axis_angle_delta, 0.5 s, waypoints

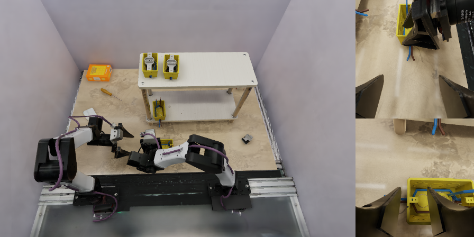R 231 39 48, 90 -6 -43, -1 -99 13, 42. L 219 151 78, 1 -95 -31, -100 -1 2, 86. Camera -166 -26 983, 50 -6 -87, -7 -100 3

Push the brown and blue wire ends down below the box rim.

right position: -1.5 -1.5 6.9; rotation: 0.13 -0.93 0.34 7.1
left position: 0.8 -3.3 0.1; rotation: -0.91 -0.40 0.08 2.8; gripper: 8.6
